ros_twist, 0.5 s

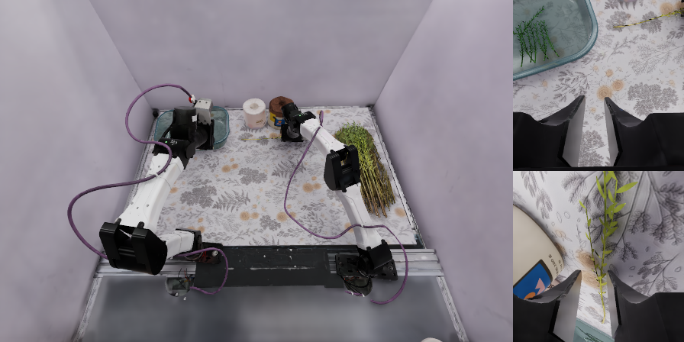R 556 -3 19, 47 3 -88, -88 -5 -47, 29. L 348 271 229, 81 -10 -58, -13 -99 0, 22. Camera -145 41 850, 51 7 -86, 9 -100 -3

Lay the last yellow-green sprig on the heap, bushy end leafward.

right_twist: {linear: {x: 0.000, y: 0.001, z: 0.000}, angular: {x: 0.00, y: -0.01, z: 0.00}}
right_gripper: {position: 0.000}
left_twist: {linear: {x: 0.000, y: 0.000, z: 0.000}, angular: {x: 0.00, y: 0.00, z: 0.00}}
left_gripper: {position: 0.023}
